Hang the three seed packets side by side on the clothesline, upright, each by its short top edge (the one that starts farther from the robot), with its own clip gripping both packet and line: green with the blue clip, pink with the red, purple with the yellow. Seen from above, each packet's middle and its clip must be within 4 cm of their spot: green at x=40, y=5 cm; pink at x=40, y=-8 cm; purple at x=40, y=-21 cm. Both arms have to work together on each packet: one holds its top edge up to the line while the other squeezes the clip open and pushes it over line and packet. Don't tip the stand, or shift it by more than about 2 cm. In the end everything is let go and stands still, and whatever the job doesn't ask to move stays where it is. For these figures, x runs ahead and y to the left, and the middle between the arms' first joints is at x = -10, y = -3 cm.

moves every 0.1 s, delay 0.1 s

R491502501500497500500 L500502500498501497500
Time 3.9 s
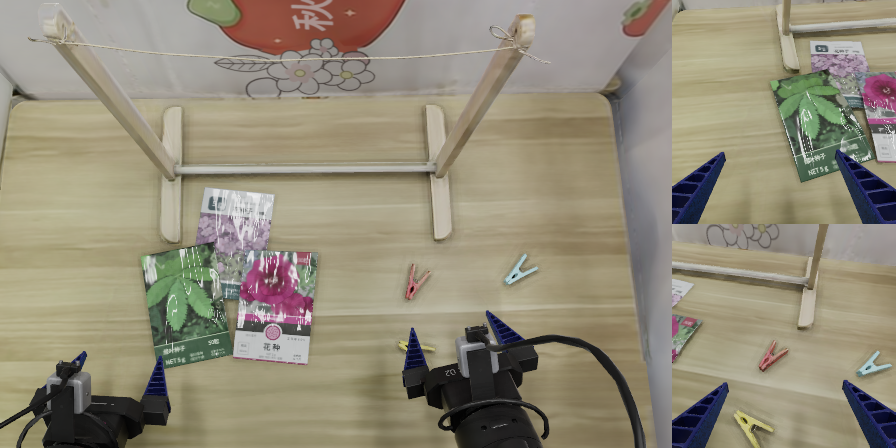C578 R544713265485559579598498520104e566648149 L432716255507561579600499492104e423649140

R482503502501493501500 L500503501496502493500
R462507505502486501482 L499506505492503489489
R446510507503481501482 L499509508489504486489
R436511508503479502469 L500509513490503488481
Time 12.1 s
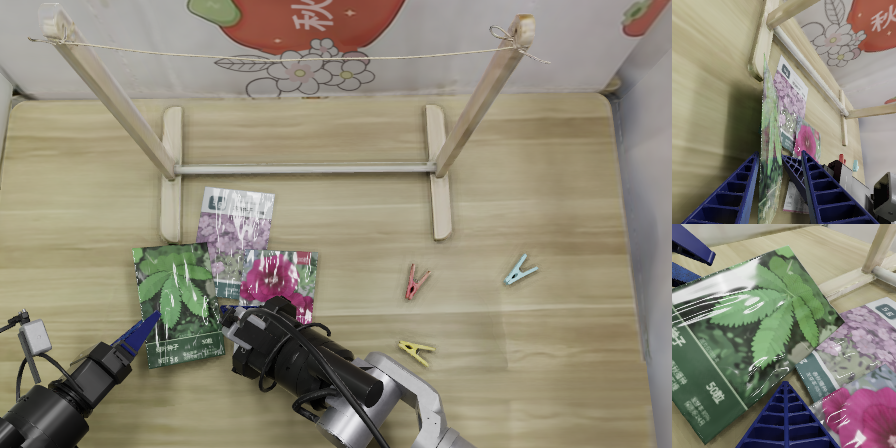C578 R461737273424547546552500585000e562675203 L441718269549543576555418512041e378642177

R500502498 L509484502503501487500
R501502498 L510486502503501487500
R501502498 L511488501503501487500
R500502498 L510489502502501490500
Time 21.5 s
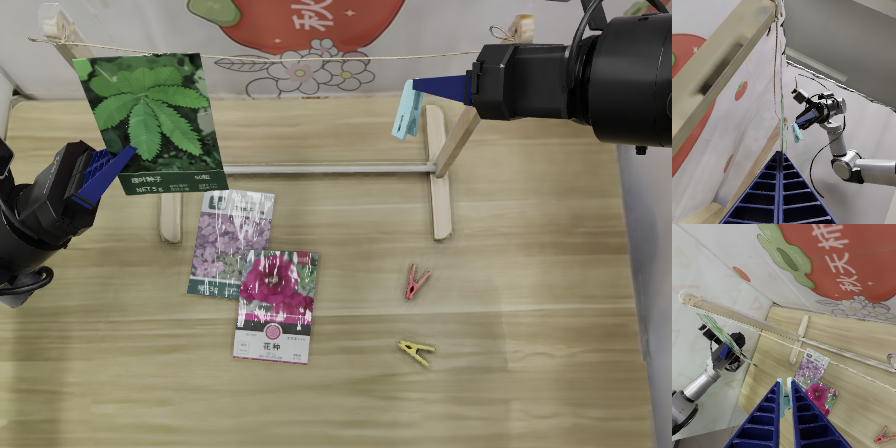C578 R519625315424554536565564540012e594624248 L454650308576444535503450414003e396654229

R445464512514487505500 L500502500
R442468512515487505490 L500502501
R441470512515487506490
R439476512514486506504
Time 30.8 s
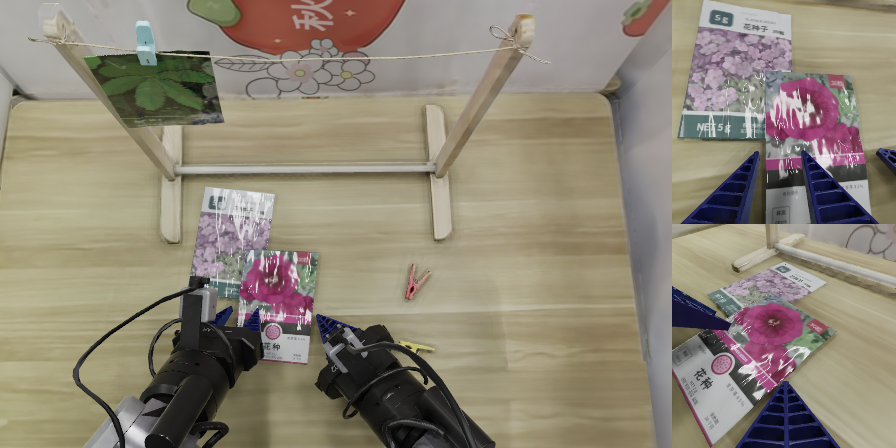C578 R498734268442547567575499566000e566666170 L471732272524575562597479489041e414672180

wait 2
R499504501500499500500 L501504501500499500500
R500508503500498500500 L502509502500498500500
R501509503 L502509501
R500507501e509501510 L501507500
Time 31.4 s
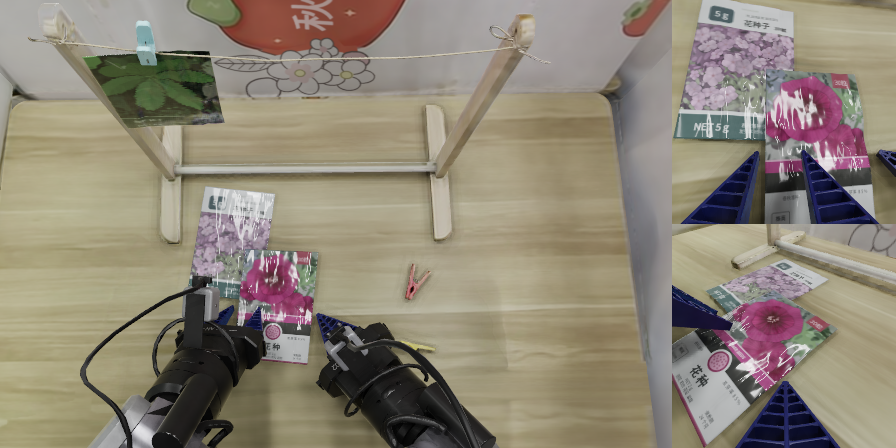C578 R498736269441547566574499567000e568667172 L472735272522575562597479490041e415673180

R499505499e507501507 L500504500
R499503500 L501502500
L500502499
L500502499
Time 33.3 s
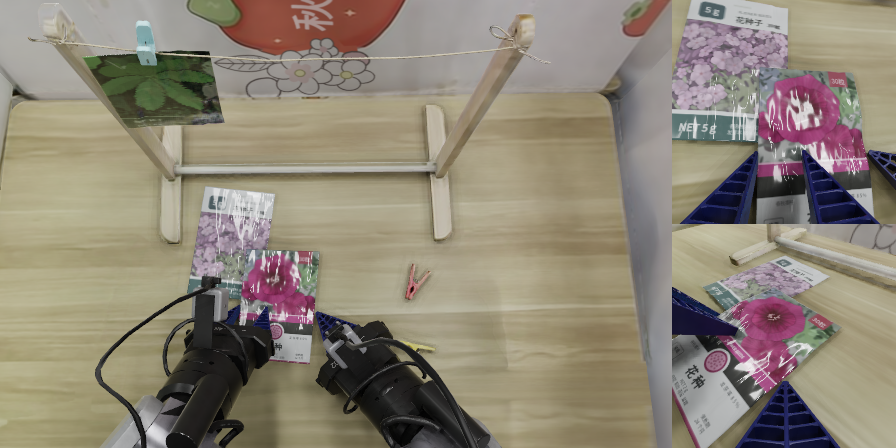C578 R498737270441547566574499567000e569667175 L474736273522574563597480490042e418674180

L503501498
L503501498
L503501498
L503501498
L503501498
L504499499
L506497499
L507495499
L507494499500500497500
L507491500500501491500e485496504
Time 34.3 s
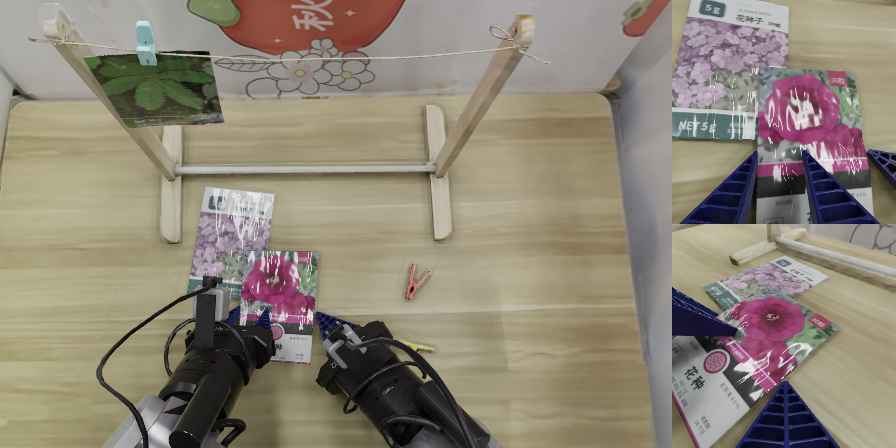C578 R498737270441547566574499567000e569667175 L474735272521575562598480491043e416673180

R498500499 L506490500499501485500e476493503
R498500498 L505489502499501480500
R498500498 L503489502499500475500
R497500498 L501490501498500473500
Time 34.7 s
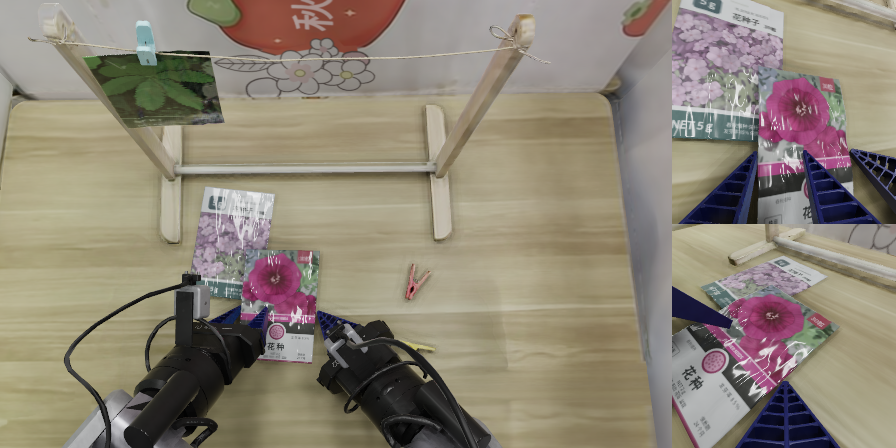C578 R498737270442547566575499567000e569667175 L475733272541568560588454492044e405669182

R497500498 L500491501498500473500
R497500498 L501489501499501478500
R497500498 L497491501499501485500
R497500498 L501486501500500490500
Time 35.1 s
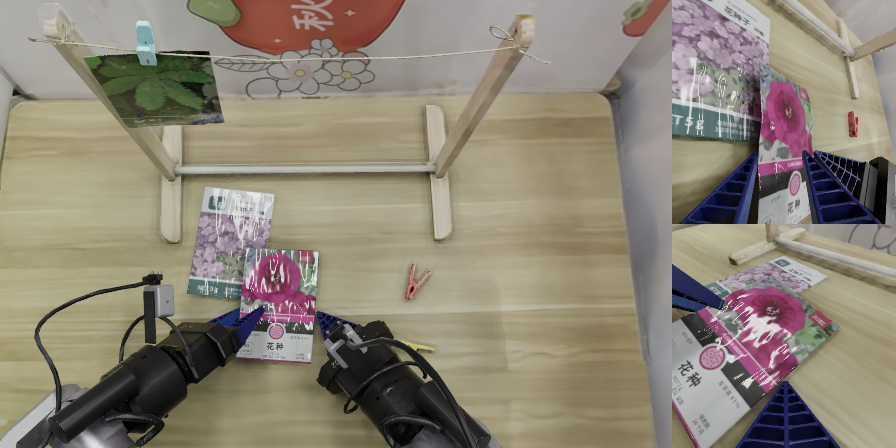C578 R498737270441547566574499567000e569667175 L475728272562552558568427494043e392661188

R499500499 L503484500500500494500
L506480500500501495500
L506480500500501495500
L508479501500500493500
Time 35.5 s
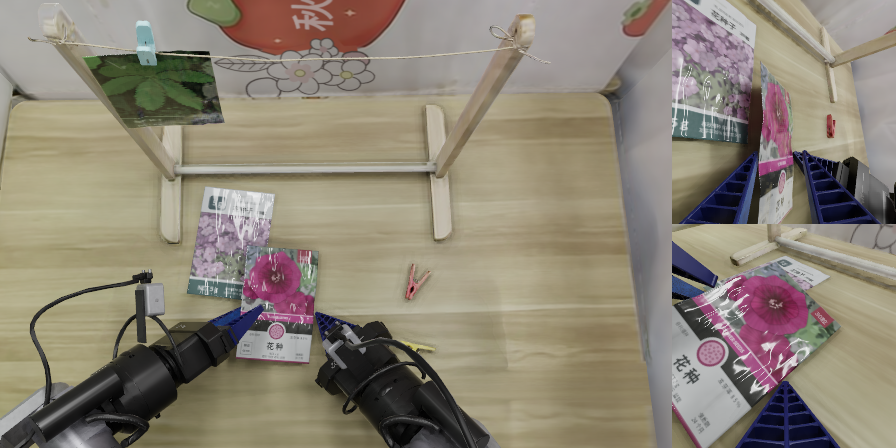C578 R498737270441547566574499567000e569667175 L476722272566548558562422494043e387657192

L508480500500500491500
L508481500500500489500
L509483500499501487500
L509486499499501486500
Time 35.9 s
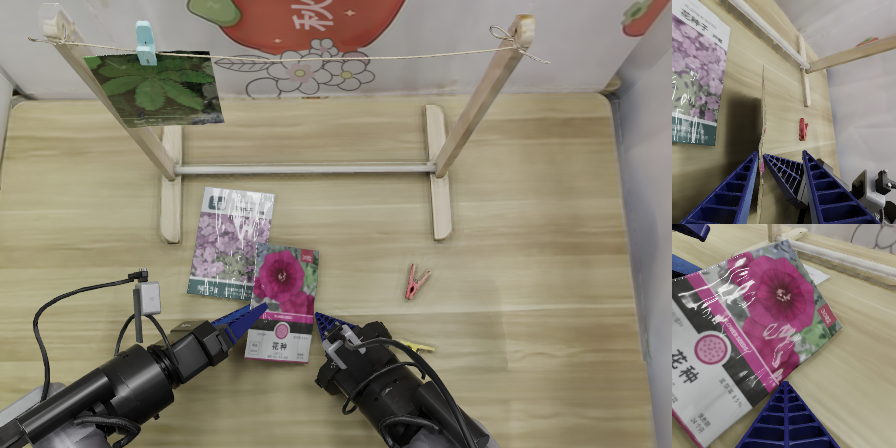C578 R497737270441547566574499567000e569667175 L480714272573537558548412496043e384654197

L509487499500501487500
L510491498499501490500
L510492499500501493500
L505501500501500497500
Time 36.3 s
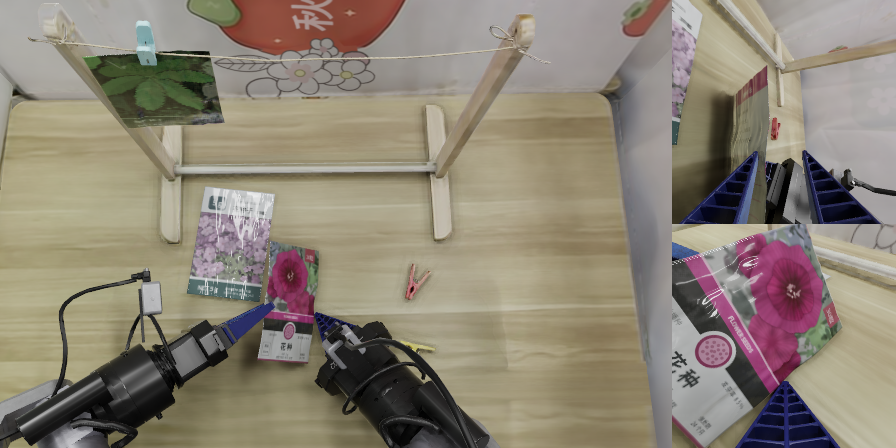C578 R497737270441547566574499567000e569667175 L484710271578526557534406497043e382651205

L501509500501500501500
L496517501501500508493
L495520501501500514493
L493520501501499515476
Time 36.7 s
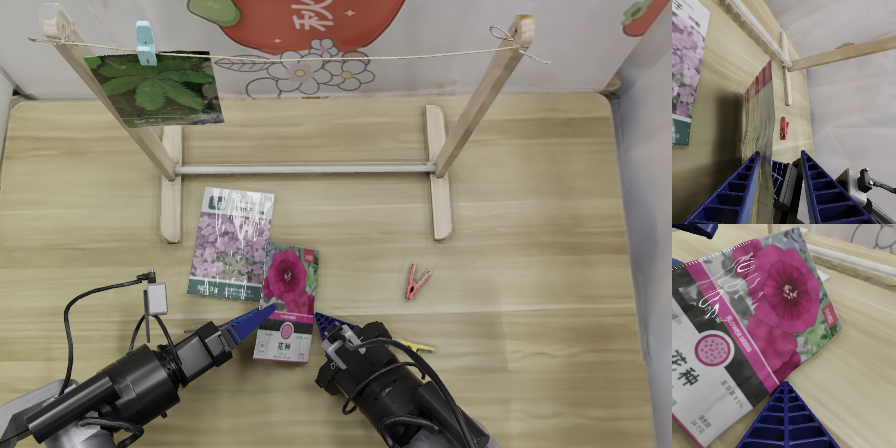C578 R497737269441547566574499567000e569667175 L482718271575534557545411495037e384654203

L492520501502499515479
L492515502501500509473
L493507502500499503482
L496503502501500502495e500500499
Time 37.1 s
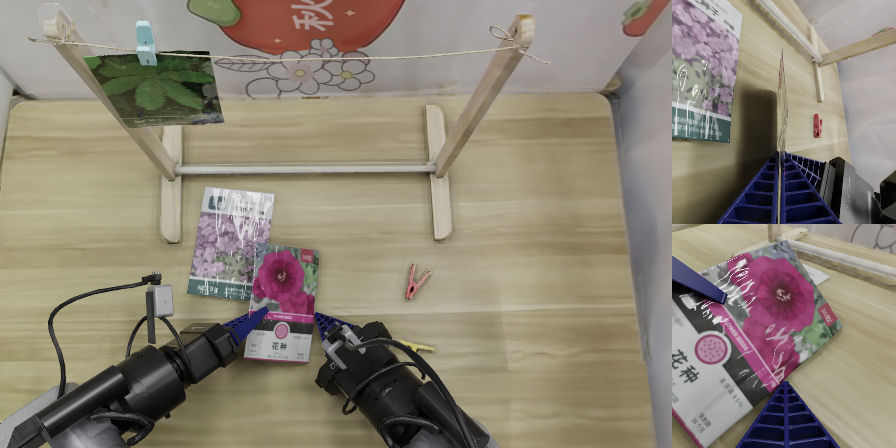C578 R498737269441547566574499567000e569667175 L479725272569544558557418495003e387658195

hold
hold
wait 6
R503494499496499504500 L500495501502500498498
R507488497492499508500 L500492501504499497498
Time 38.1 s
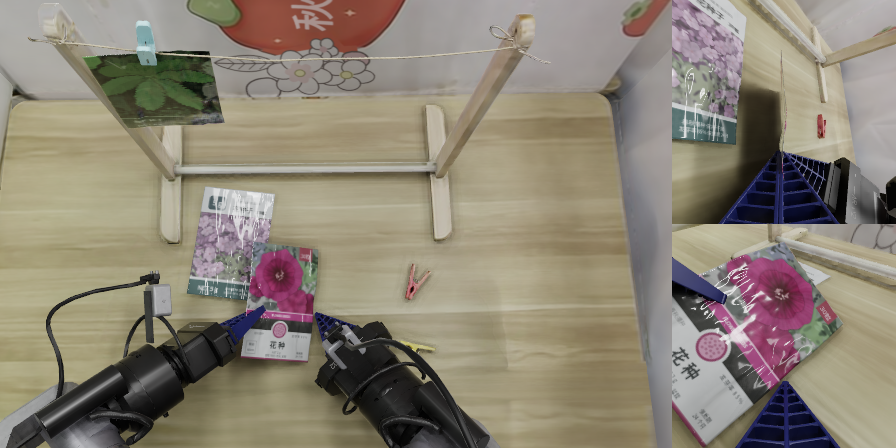C578 R498737268440548564574504567000e573666176 L480724272569543558556418493003e387658195

R521475502483500512514 L500480505510499494498
R532466506474501515508 L500470508515500491498
R544468519472505508511 L502458516519502489498
R547477525471508501506 L504451523521503488498
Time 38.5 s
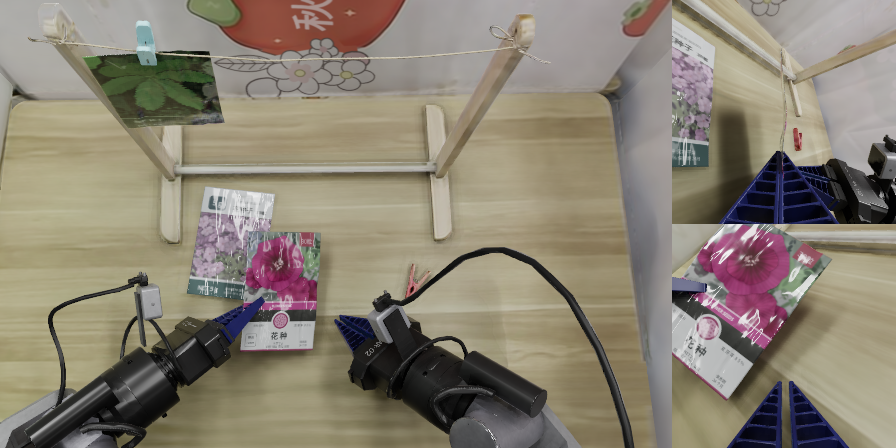C578 R510728268433558546573540556010e586661185 L480711276573521565545414476003e386656200

R545486529474512495513 L506446528522504489498
R543493530476514489510 L507446529521505490498
R534498526478516487514 L508445531521506489498
R529501526481517485510 L508446530520506489498
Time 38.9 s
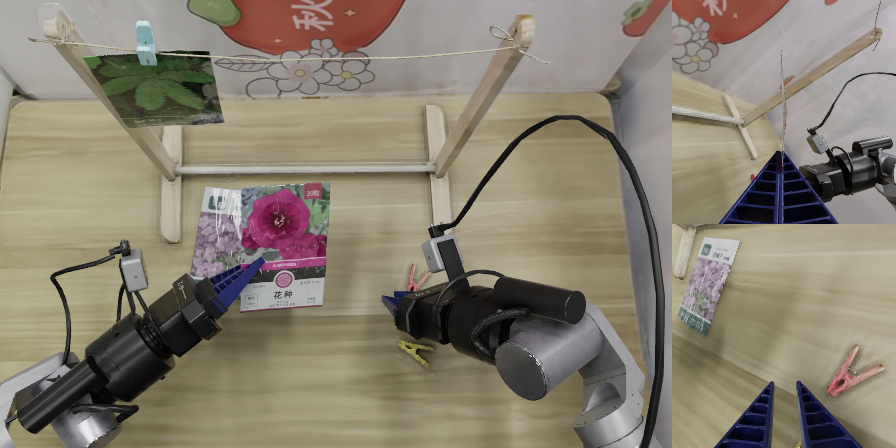C578 R529727277451582530587545520027e590660201 L484687288579487561527420447003e387654212

R521505520483519484514 L507447529519506490498
R516506517485520483510 L507447529519507490498
R509506512487520483512 L506449528519507491498
R507506510488521483508 L505451526518507491498
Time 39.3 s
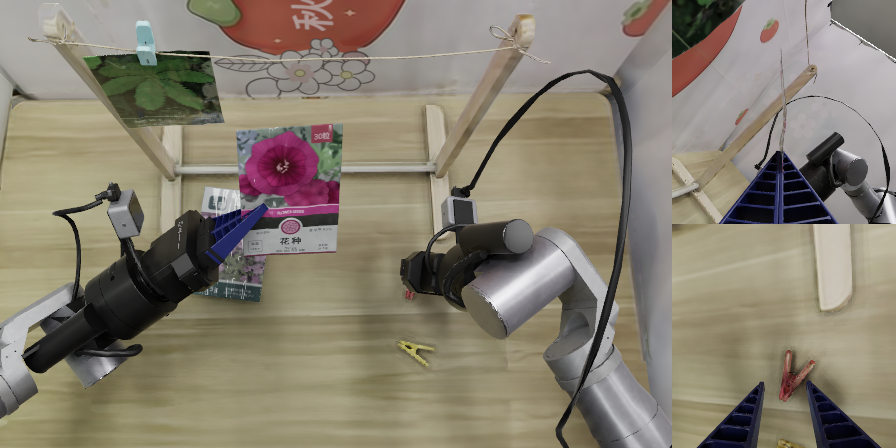C578 R538730283482597518596521482044e584662219 L487665299580460545509434425003e394654226

R502505506490519486500 L503459522515506492498
R500504505493516489500 L502466518513504494498
R498503503496510493500 L500479512508503496498
R498501503498506496500e497494514 L500486508505502498498
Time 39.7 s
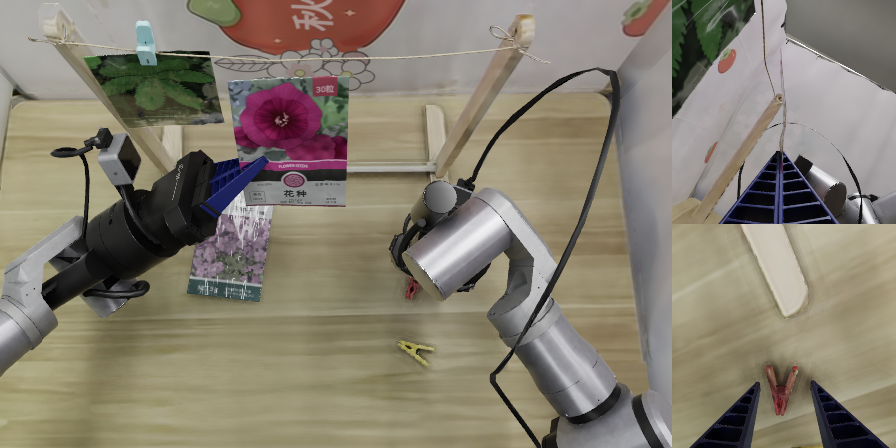C578 R539733284502600508591501459048e576663229 L488651306578445531497448414003e403653236

R498500503499503498500e503493510 L500494504
R499499504 L500497501
R498499503
R498498503
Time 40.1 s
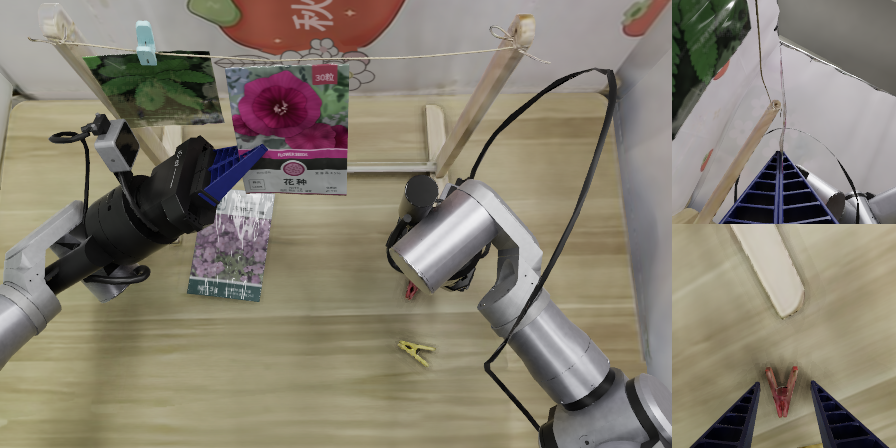C578 R539733284505600506590499456048e575662232 L488649307578445529497450413003e405652239

R498498503
R498499503
R499499502
hold
hold
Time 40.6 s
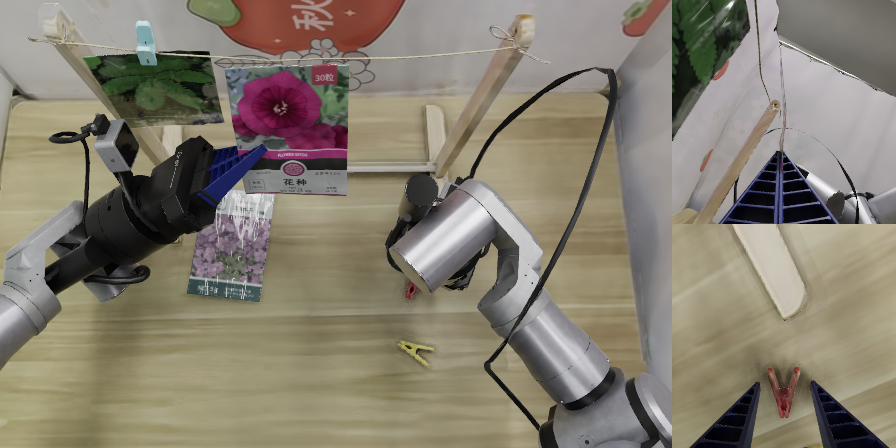C578 R539733284504600507590499456048e575662232 L488649307578444529497450413003e405652239

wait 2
R500501503
R501502505501501500500
R501506503
R500510500e504496503
R500510498499500500492e505495504
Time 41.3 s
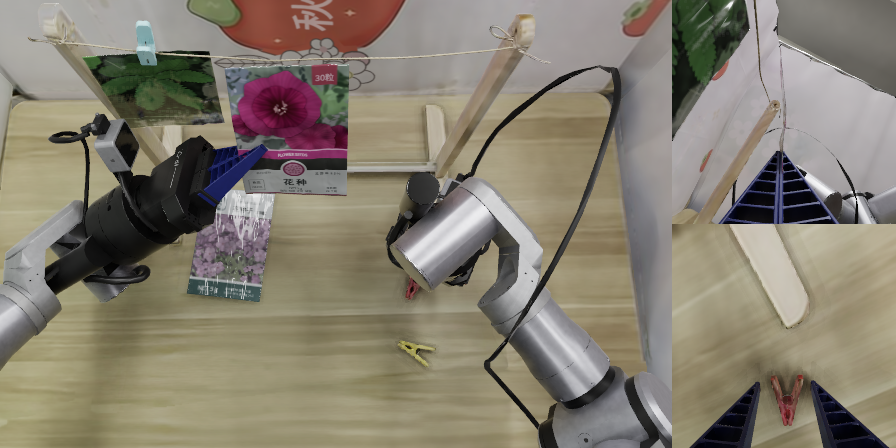C578 R538735286504600508589500455048e575662233 L488649307578444529497450413003e405652239

R502508499499500500492
R501505499500500500463
R501503499500500499467
R500502498499500500481
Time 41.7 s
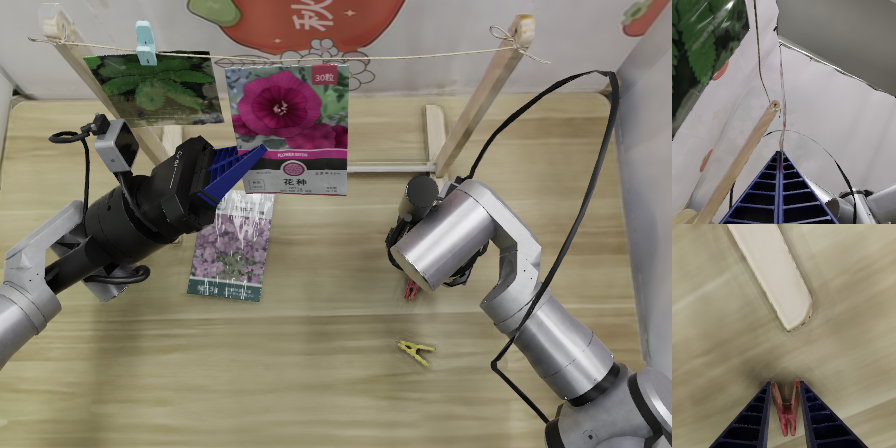C578 R539736286504600508589500455013e576661234 L488649307578444529497450413003e405652239

R500502498499500500495e502497502
R500502498
R501502498
R501501498500499500504
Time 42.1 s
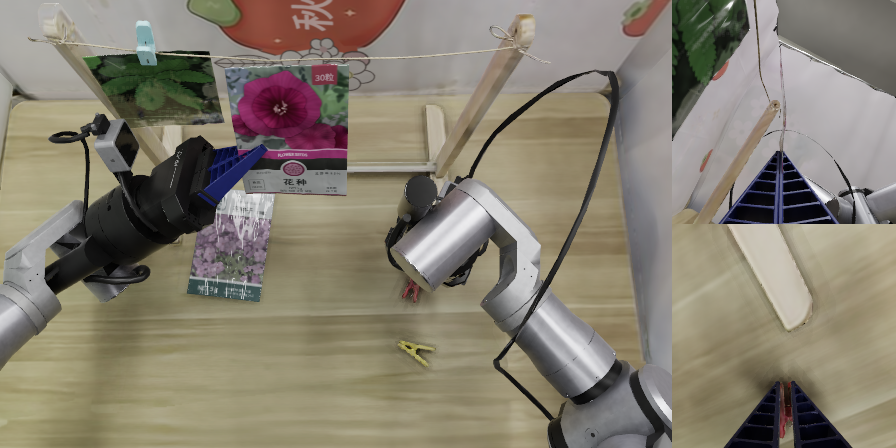C578 R539736286504600508589500455012e577660234 L488649307578444529497450413003e405652239

R501501498
R500502498499500500490
R500502498
R500501499500500499504
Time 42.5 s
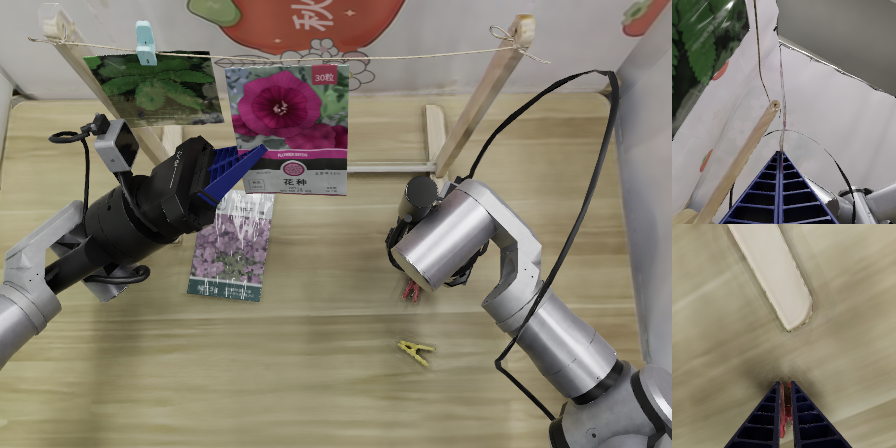C578 R539736286504600508589500455012e577660234 L488649307578444529497450413003e405652239

R500493497501497501500 L500501500
R500484496502494503500
R500463496505488506500 L500502501
R497447496508483509500 L500502501
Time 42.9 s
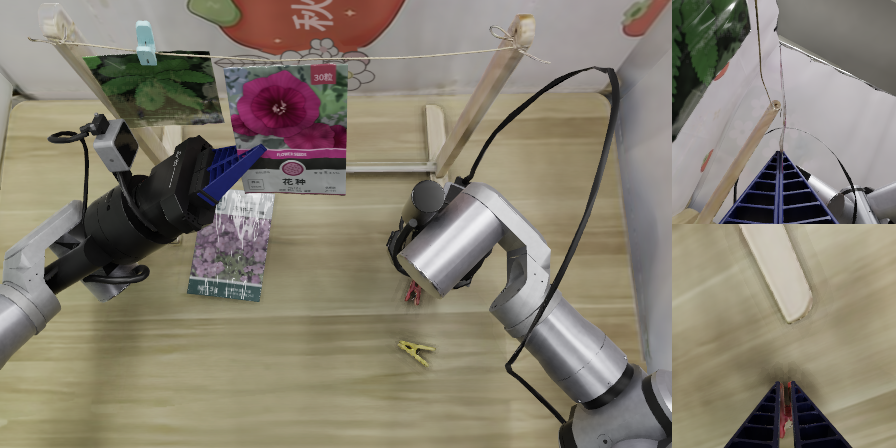C578 R538729284498599511593506464012e582657232 L488649307578444529497450413003e405652239

R496439499510481510500 L501503501
R494437500510480510500e535469494 L501503501
R492436503510481510500e531467498 L501503501
R491436506511481510490 L500503501
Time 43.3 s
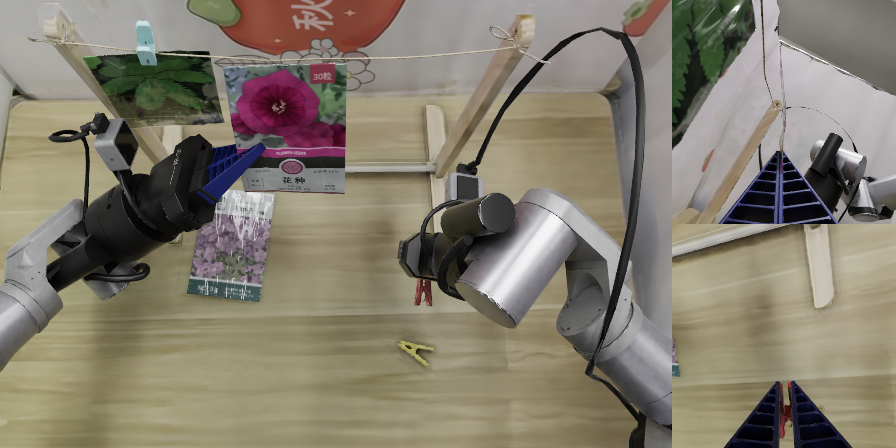C578 R536704283478596520597523494012e594648229 L487650308578444529497450413003e406653239

R488437509511482511490 L501503500
R487437511510483511504 L501503501
R485437514510483511500 L501503501
R484438516510483511500e504477515 L500503501
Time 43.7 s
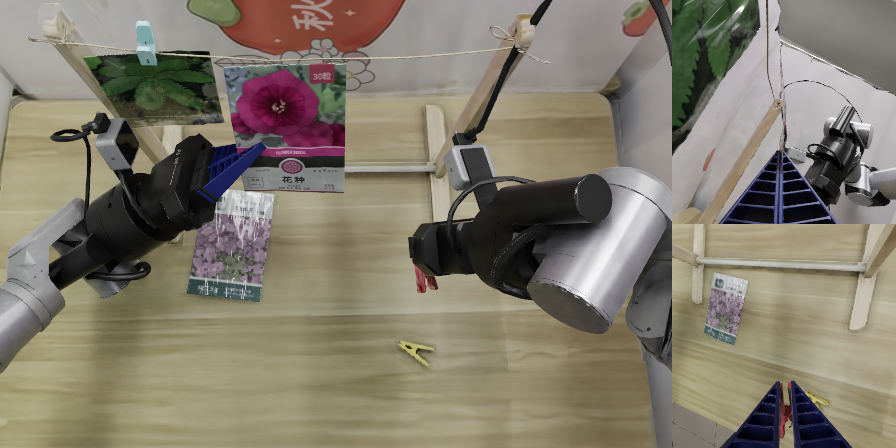C578 R529678287456587523589538524012e600638232 L487651308578444529497450413003e407653240

R483440518509484510500e500478519 L501503500
R482440520509485510500 L501503500
R479442522509485511500 L501502500
R477443523509485512500 L501502501
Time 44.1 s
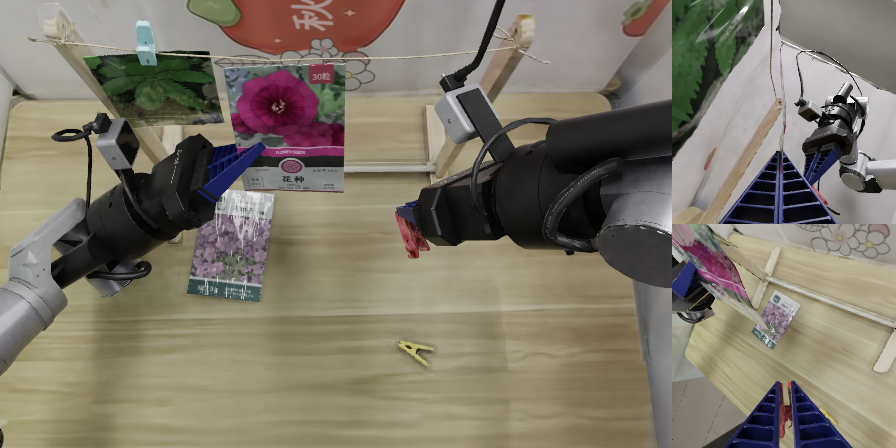C578 R521654294438576520573546549012e597631241 L487652309578444529497450413003e408654240

R476445525509485512500 L501502501e505505497
R475446527509486511500e481477530 L501503501e505506497
R472449529509486511490e477474530 L498503503
R471451531509486512504 L499503501
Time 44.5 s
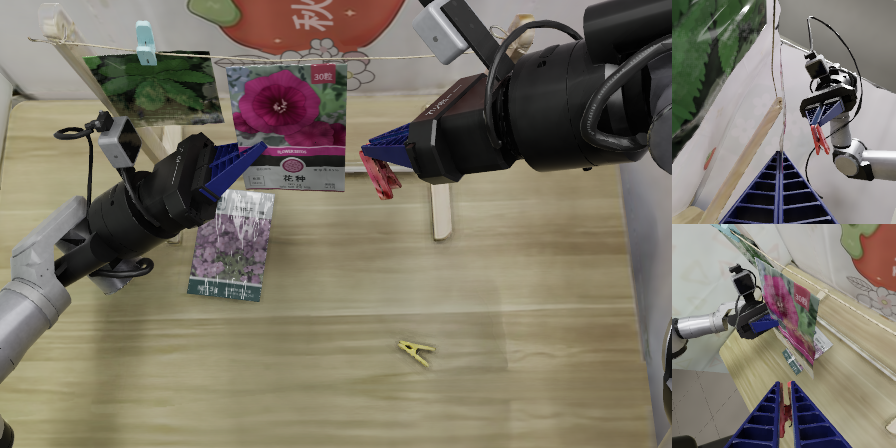C578 R510632305423562514552549571012e588623253 L487653309578445529497451413003e409655240

R469456532508487512500 L500503500
R468459535509487512500 L500503500
R468470534510488512490 L500502501
R470480533510490512490 L500502500
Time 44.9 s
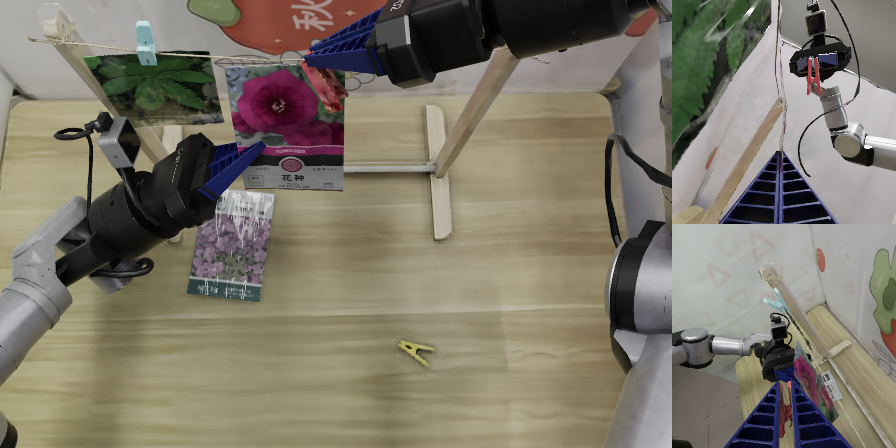C578 R497615318411545505527544586012e573616264 L487654310578445529497450413003e410655240

R477500528509493510504
R483514522509495509500 L501501500
R492518512506498506500e497510500
R498514505502500503500
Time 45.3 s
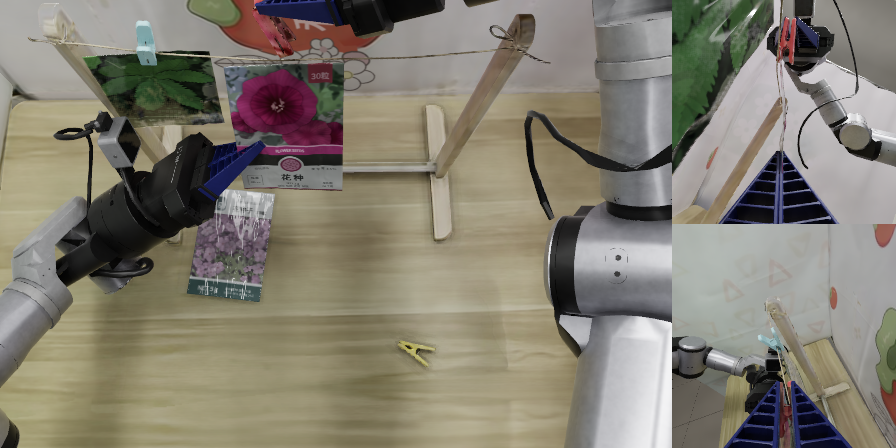C578 R489618327405532502514535592012e564614268 L487654310578444529497450413003e410655240

R501509501
R500502500
hold
hold
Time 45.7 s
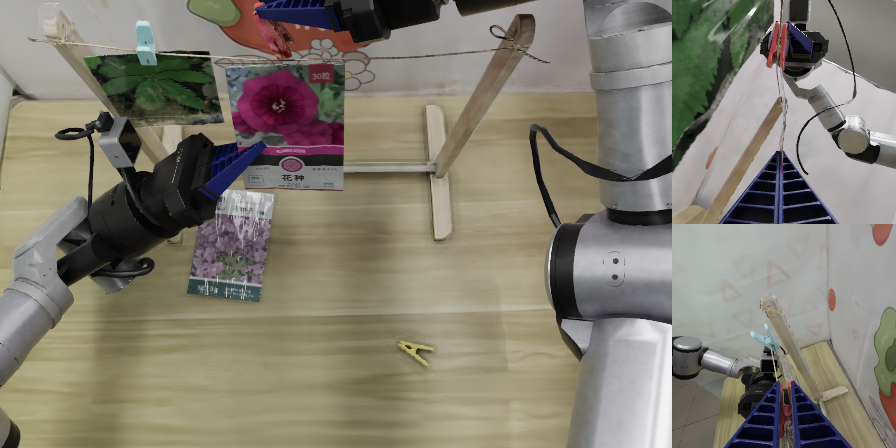C578 R489620328406533503515535593012e565616267 L487654310578444529497450413003e411655240

R500500497
R500501495
R503505495
R505508496
R505509496
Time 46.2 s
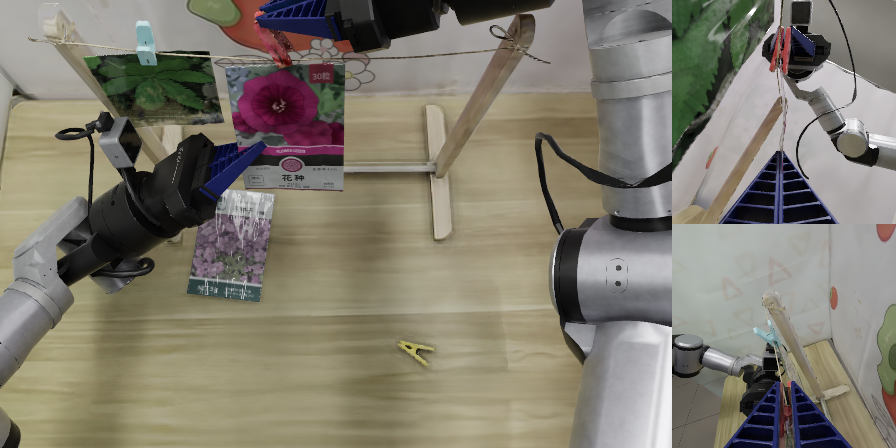C578 R490622326406533502514535593012e567619266 L487654310578444529497450413003e411655240

R505509496
R504507497
R503505498
R502502499
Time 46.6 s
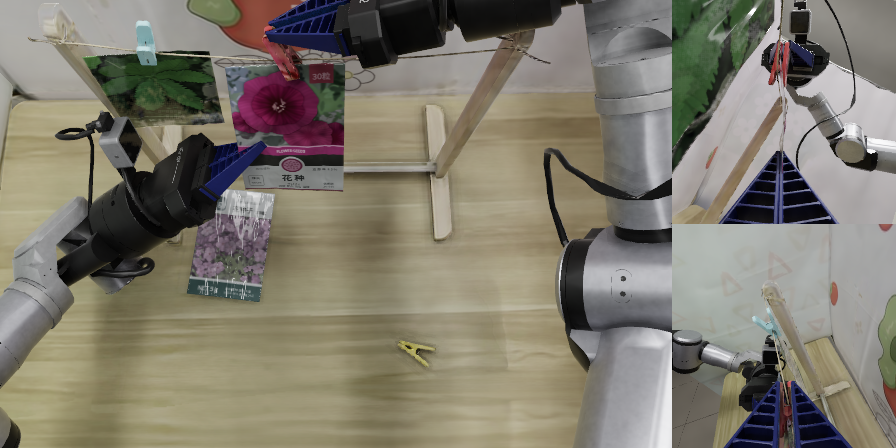C578 R491625324405532503514534593012e569621265 L487654310578444529497450413003e411655240

R502502499
R502502499
R501502499
R501502499
R501502499
R501502500
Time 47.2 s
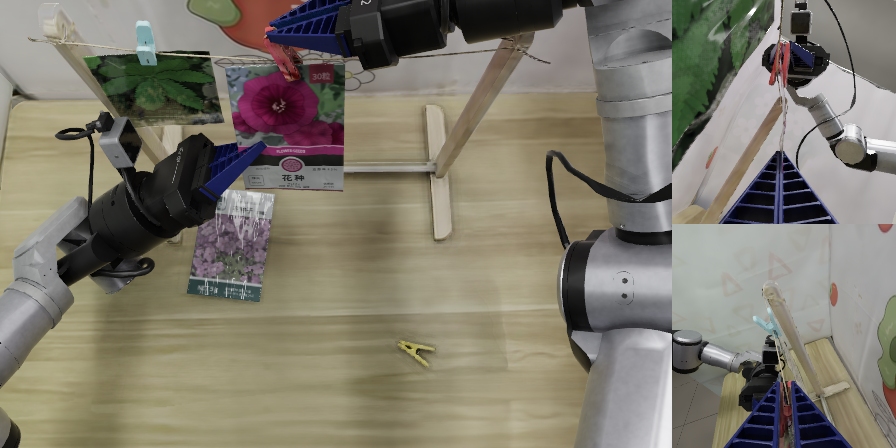C578 R491625324405532503514534593012e569622265 L487654310578444529497450413003e411655240

R501502500500500500490
R501503501500500500515
R501503502500500500515
R502506503499499497519 L500500500500500500514
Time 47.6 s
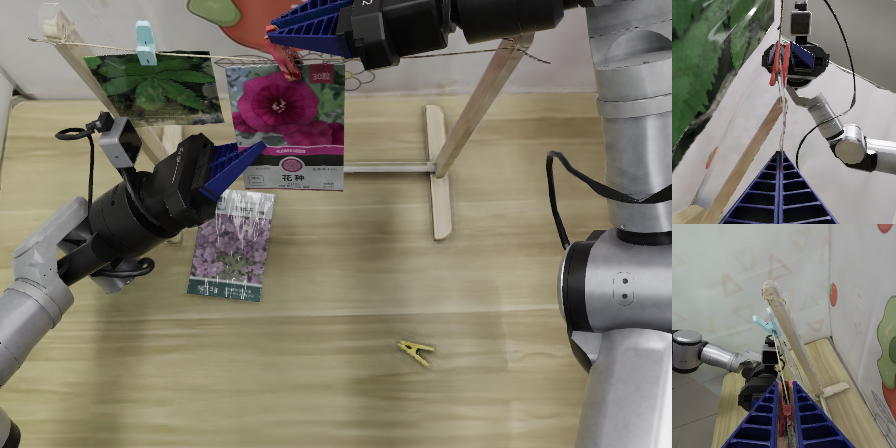C578 R492625325405532503515534593026e569621265 L487654310578445529497450413003e411655240

R501506504499498495510 L500499499500500499512
R500503502500498495505 L497501499500497498530
R499501500500498495500 L493503500500494497523
R499499499500499497500 L484508499499488493518
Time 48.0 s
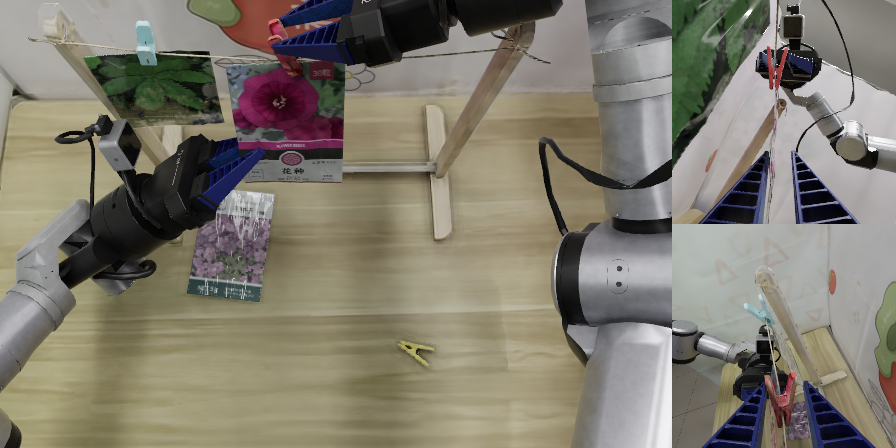C578 R493629325408540500515534593035e567618266 L486654309575442531499451413034e411657237

R498497499 L478510497499483489508
R498497498 L478512494499484489500
R499496498 L480509493500486490500e510521474
R499495497 L486505493500489493500e507516477
